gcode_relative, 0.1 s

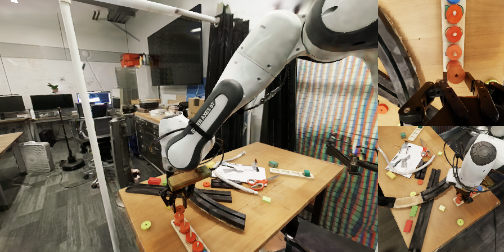R 532 130 80, -4 -2 -100, 27 96 -3, 36. Camera 134 463 518, 69 -68 -24, -71 -71 -3

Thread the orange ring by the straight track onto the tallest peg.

G91 G1 X0.0 Y0.0 Z0.0 A0.0 B-0.1 C0.1 S0.2
